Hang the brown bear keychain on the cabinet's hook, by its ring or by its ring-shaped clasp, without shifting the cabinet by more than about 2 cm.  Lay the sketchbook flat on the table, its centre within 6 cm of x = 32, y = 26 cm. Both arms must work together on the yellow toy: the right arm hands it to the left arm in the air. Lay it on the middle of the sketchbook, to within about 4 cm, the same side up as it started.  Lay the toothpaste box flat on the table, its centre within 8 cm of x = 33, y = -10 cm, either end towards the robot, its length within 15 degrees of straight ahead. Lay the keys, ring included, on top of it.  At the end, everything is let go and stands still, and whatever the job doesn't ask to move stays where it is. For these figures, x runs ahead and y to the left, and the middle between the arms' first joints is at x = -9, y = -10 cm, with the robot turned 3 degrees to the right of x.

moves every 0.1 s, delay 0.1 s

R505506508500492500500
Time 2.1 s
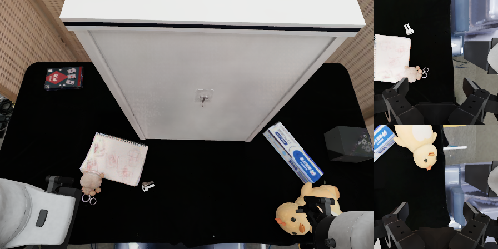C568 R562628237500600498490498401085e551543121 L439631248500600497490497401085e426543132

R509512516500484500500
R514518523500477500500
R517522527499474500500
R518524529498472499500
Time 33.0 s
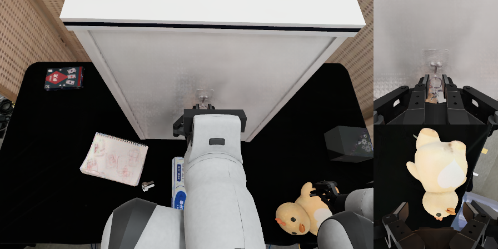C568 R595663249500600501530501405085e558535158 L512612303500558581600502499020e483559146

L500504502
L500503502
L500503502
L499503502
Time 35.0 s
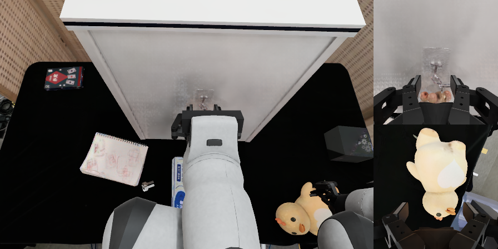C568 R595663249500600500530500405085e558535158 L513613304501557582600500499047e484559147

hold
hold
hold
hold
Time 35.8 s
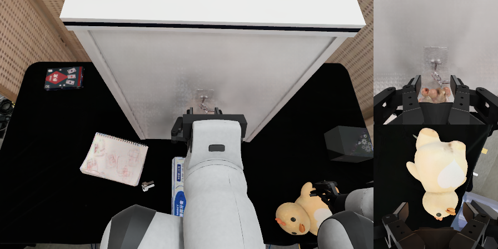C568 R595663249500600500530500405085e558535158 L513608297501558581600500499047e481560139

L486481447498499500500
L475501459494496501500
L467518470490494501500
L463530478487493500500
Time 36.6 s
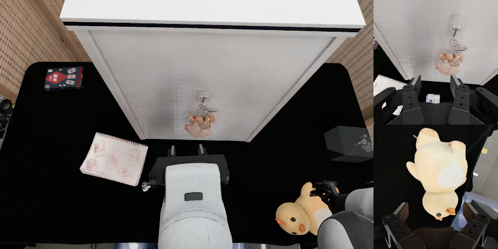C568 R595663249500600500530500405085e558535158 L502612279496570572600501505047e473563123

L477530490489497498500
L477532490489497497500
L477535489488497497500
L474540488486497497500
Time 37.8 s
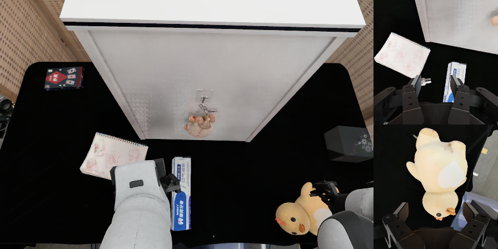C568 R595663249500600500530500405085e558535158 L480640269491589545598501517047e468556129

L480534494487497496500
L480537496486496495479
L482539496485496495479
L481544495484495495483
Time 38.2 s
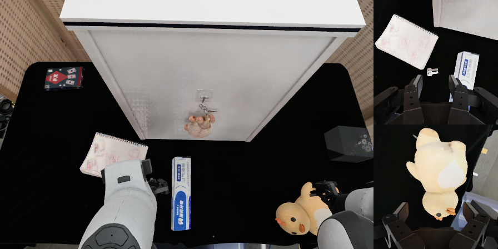C568 R595663249500600500530500405085e558535158 L473649266492594533598501521038e467551136

L486536498488497496493
L490539499488497496500
L493543501489497496500
L494547503489497496500
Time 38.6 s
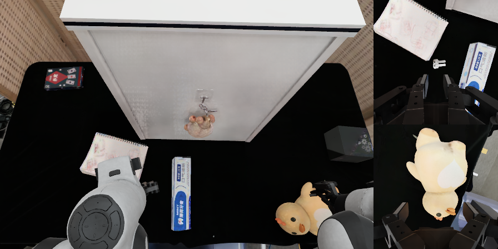C568 R595663249500600500530500405085e558535158 L468661263494598519596501527026e466546148

L497540506491498496500
L501536509491498495500
L506530511492498494500
L509526512494497494500
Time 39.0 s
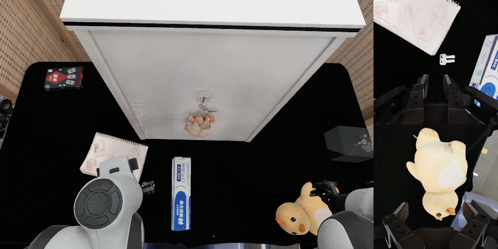C568 R595663249500600500530500405085e558535158 L464672262494599510596503528026e464543160

L511521512495497494500e476491551
L511517512496497495500
L511513512497498495500
L510509512498498496500
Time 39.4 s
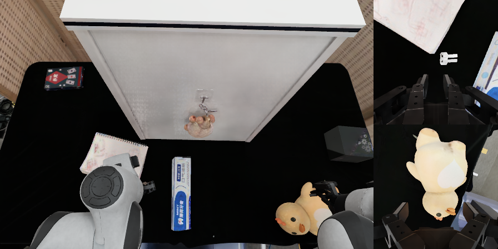C568 R595663249500600500530500405085e558535158 L465679262496600503595502530026e461541172

L509507511499498496500
L509506511499498497500
L508505511499498497500
L508503511500498497500
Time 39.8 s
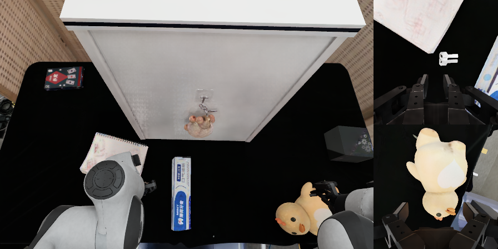C568 R595663249500600500530500405085e558535158 L465683263498600500595502530026e460541178

L507499511501498497500
L507497511502498497500
L508495510502499497500
L508495510502499497500
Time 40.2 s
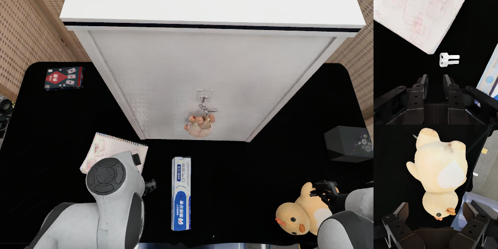C568 R595663249500600500530500405085e558535158 L465685263498600498595503531026e460542181

L508495510502499497500
L508495510502499497500
L507495508502499498500
L504496505
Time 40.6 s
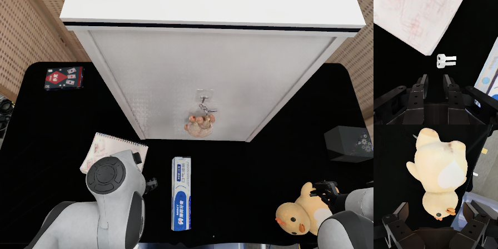C568 R595663249500600500530500405085e558535158 L466684265499600499595501531026e459542181

L502498502
hold
hold
L498501499
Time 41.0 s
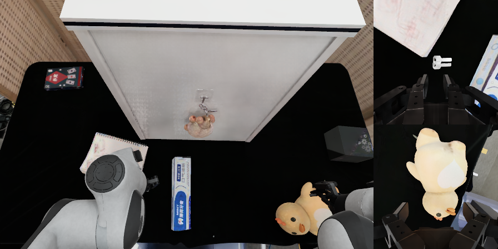C568 R595663249500600500530500405085e558535158 L467683266501600500595499532026e457541182

L498501499
L498501499
L498501499
L498501499
L498501499
L498501499
L498501499
L498501499
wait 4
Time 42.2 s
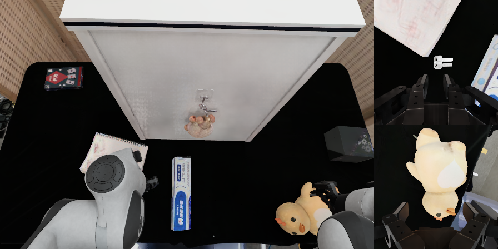C568 R595663249500600500530500405085e558535158 L467683266500600500595500532026e458541182

hold
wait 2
L499510507
L496519514
L495527515
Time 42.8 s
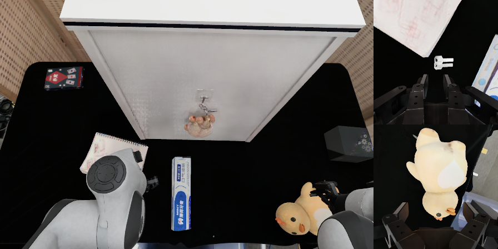C568 R595663249500600500530500405085e558535158 L467684266500600500595500532026e459542183

L495530514
L497526512
L500521510
L502513510
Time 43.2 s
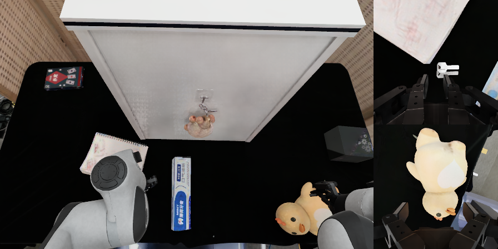C568 R595663249500600500530500405085e558535158 L465692267499600500594501533026e465546188

L503507510
L504502510501502498500
L504500510501502497500
L504499509501502497475
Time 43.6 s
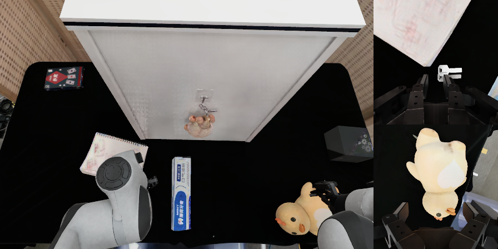C568 R595663249500600500530500405085e558535158 L465695267498600500595502532026e468548190

L504499509500501497475
L503499507500501498479
L502500504500501499488
L502501501
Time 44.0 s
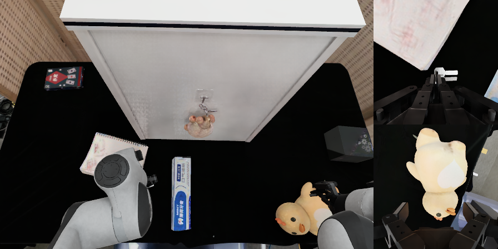C568 R595663249500600500530500405085e558535158 L465694270500600501595500531002e468548191

L501501499
L501501498
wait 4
L500490498499508500498
L500479498499516500498
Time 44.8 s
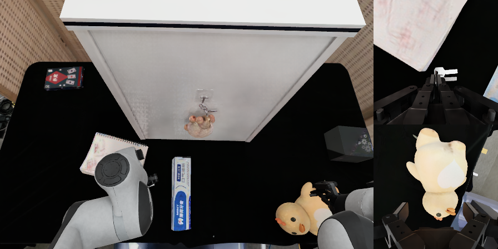C568 R595663249500600500530500405085e558535158 L466695270500600501595500530002e468548191

L499468499500524500498
L502460498500527498498
L505457495499528496498e444471480
L506459490498528495498e434471482
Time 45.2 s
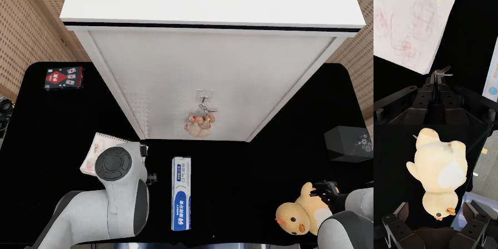C568 R595663249500600500530500405085e558535158 L464685273496600501600504505002e462544187

L507465485498529495498
L509473481497528495498
L510486479497522495498
L512491478496523496498
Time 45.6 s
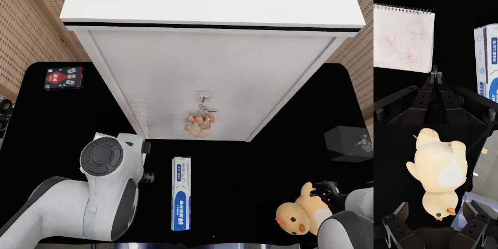C568 R595663249500600500530500405085e558535158 L466673273499600503598502480002e452539180

L511492479497525499498
L513490479498527500498
L513488480499528500498
L515489479499528501498
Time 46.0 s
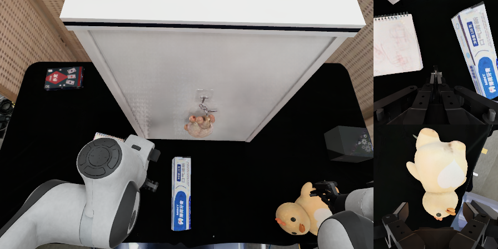C568 R595663249500600500530500405085e558535158 L470669270501600501591499458002e450538176

L517491478500528501498
L519494476500528501498
L521498475499528501498
L521502474499528501498
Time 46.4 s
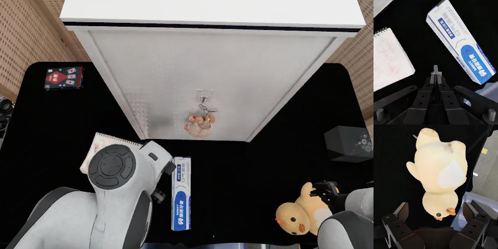C568 R595663249500600500530500405085e558535158 L479664265501600501572500431002e453538168

L520505474499528501498
L519507475499528501498
L517509475498528501498
L518512474498528501498
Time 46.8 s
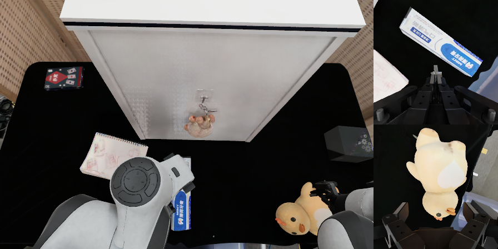C568 R595663249500600500530500405085e558535158 L487663260501600502549501413002e454538164

L519515474498528501498
L512515478498520501498
L511519480498519501498
L510522483498518501498
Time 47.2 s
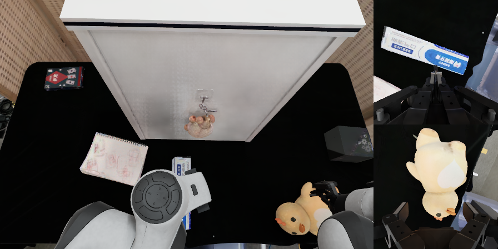C568 R595663249500600500530500405085e558535158 L494664255501600501528501404002e453538163

L510524484499518501498
L507522487499513500498
L506522488499511499498e485495526
L504521489498510499498e485496526
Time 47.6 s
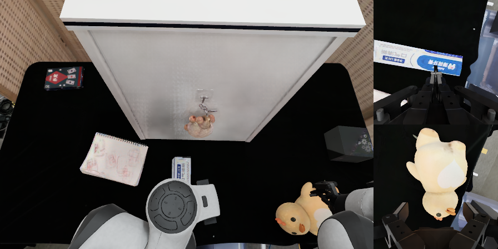C568 R595663249500600500530500405085e558535158 L498667252499600501514501401002e452538165

L504520489498510499498
L504520489498510499498
L505520489499510499498
L505519489499510499498
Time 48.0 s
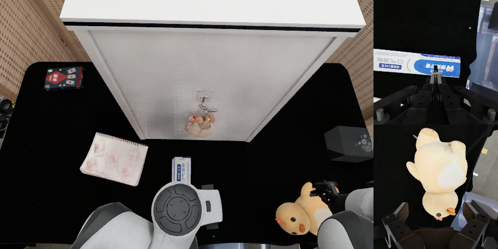C568 R595663249500600500530500405085e558535158 L499669251500600501505501400002e451538168

L504519489499509499498
L502517491499506499498
L499515492499504499498
L498514493
